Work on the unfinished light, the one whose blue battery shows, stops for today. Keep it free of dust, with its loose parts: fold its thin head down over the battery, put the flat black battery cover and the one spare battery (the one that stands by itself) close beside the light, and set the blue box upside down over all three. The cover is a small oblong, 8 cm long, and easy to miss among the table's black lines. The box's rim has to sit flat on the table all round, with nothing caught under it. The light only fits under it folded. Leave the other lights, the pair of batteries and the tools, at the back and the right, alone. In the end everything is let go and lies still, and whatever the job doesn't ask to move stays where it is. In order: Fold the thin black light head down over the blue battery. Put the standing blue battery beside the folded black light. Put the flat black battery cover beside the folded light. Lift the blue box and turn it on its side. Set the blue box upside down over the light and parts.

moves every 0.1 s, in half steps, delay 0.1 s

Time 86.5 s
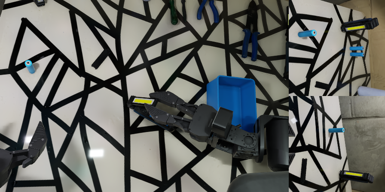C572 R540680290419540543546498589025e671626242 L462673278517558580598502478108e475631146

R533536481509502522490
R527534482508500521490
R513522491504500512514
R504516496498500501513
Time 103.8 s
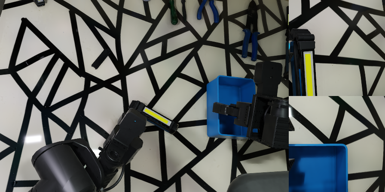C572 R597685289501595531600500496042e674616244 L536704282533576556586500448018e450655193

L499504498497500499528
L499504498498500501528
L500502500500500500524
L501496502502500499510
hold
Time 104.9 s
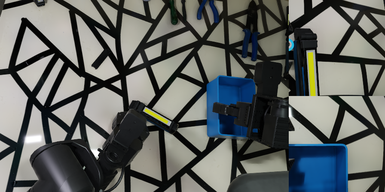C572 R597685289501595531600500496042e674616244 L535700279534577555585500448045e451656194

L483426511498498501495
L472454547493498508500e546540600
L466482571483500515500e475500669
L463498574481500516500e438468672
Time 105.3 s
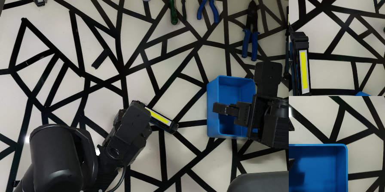C572 R597685289501595531600500496042e674616244 L533689280533580551585499447041e459661202

L458502581476500519500e429440676
L453508586477500521500e444426660
L464506576482500518500
L471506568481502516500
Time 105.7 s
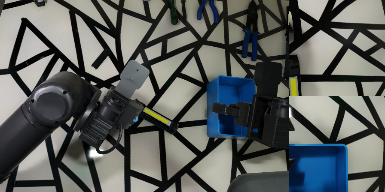C572 R597685289501595531600500496042e674616244 L526689294524590536584499446041e448651233

L471508568479502515500
L471506568483500515500e496424594
L472508565481500516500e504418592
L463512570478502518500
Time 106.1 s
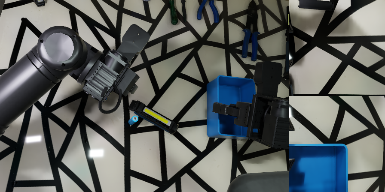C572 R597685289501595531600500496042e674616244 L521691307515596522584499445041e449639252

L474512555480502514500
L476520550487498511500
L475532553488500508500e537464547
L476534550488500508500e538462546
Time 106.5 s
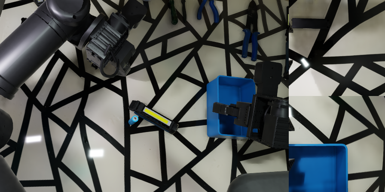C572 R597685289501595531600500496042e674616244 L516695318506599509583500444041e455629266

L480514537495500507500
L490518521495500503500
L490526521
L489522519497500504500
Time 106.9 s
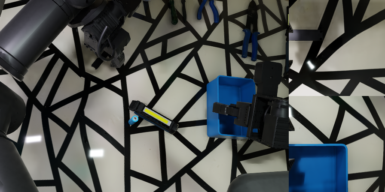C572 R597685289501595531600500496042e674616244 L513701325503600504583500444041e461624272

L493518513
L495516512497500504500
L496512509e507474514
L497508508496500502500e504470513
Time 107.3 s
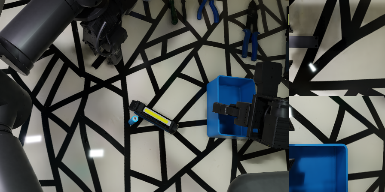C572 R597685289501595531600500496042e674616244 L512704327502600502583500444041e464622274

L487508511
L494508510
L499508507
L499506507e503474510
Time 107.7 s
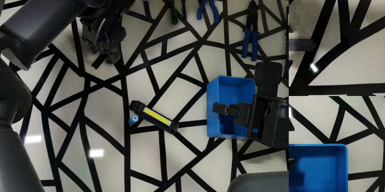C572 R597685289501595531600500496042e674616244 L510706329501600501583500444041e464618276

L498506505498500501500e502468513
L488502504
L495500503
hold
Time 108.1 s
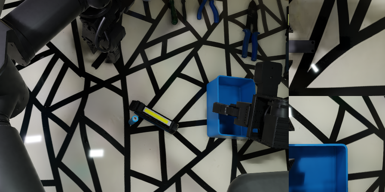C572 R597685289501595531600500496042e674616244 L510707330500600500583500444041e465615277

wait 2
L503504501
L503508501
L500512500
L499510498e498482505
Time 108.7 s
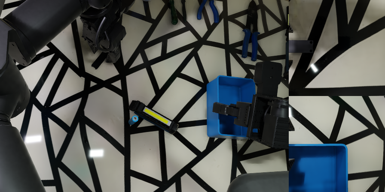C572 R597685289501595531600500496042e674616244 L510708330500600501583500444041e465614277

L499508498e498478505
L490508503
L496510500
L496508502
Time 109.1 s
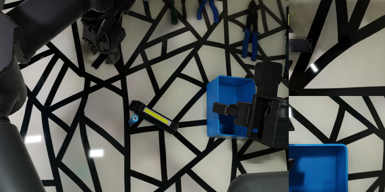C572 R597685289501595531600500496042e674616244 L510710330500600500583500444041e465612278

L500510500
L500510500e502486504
L499512498e500484504
L494508501
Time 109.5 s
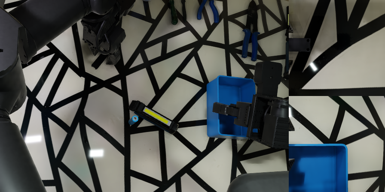C572 R597685289501595531600500496042e674616244 L511712330501600500583499445041e466612278

L499510498
L502510499
L497512499
L499512498
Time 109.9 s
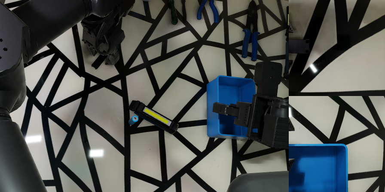C572 R597685289501595531600500496042e674616244 L510713330500600501583500444041e466611279

L499512498
L500512500
L500500500
L500500500
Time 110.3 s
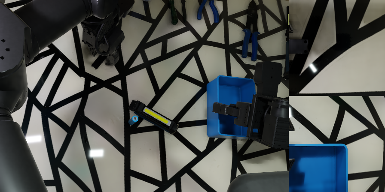C572 R597685289501595531600500496042e674616244 L510714330501600501583500444041e466612279

hold
hold
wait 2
L499500498500500500460
L500500500500500500460
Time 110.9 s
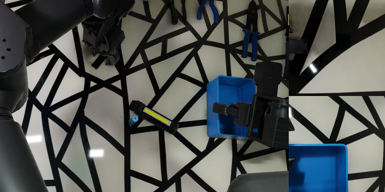C572 R597685289501595531600500496042e674616244 L510714331500600501583500444036e467612279

L503502496499500498470
L504504494499500498481
L502504495499500498481
L502504495499500498481
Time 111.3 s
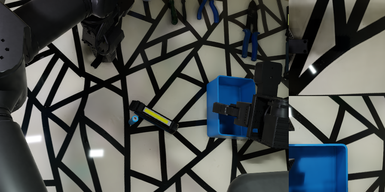C572 R597685289501595531600500496042e674616244 L510714331500600501583500444021e466611279

L502484495
L502464495
L500450504
L500446509
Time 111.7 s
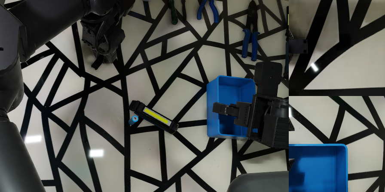C572 R597685289501595531600500496042e674616244 L510710329501600500583499444021e465610278

L499466507
L499486507e499484503
hold
L497498504
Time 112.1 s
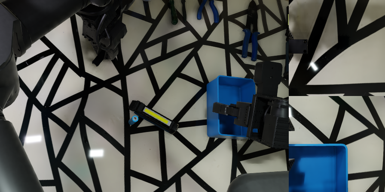C572 R597685289501595531600500496042e674616244 L511705330501600500583499444021e464607279

hold
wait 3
L515462477503514501490
L530428453505528502490
L541424444510534502490
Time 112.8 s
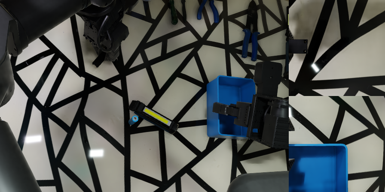C572 R597685289501595531600500496042e674616244 L512700327500600502579501439021e462604278

L540440437510536502490
L537464439507538501490e487466496
L532480448508538503490e495468498
L526492449509536504490
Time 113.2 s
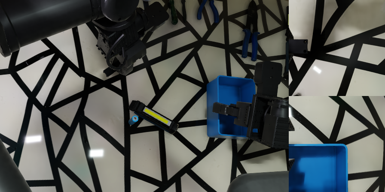C572 R597685289501595531600500496042e674616244 L521689315501600508561506421021e458598277

L530498445508536503490
L533500441508538503490
L534500438507538501490e506484504
L536500437507538501490e513478507
